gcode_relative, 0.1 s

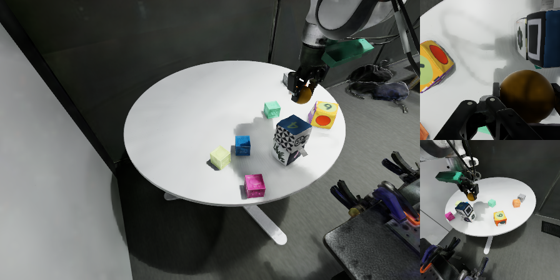R 532 79 209, -1 2 -100, -4 100 2, 56. Camera 139 553 602, 66 -24 -71, -42 -90 -8

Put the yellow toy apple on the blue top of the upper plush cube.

G91 G1 X-6.9 Y10.4 Z-1.6 A0.0 B0.0 C0.0 S15.7
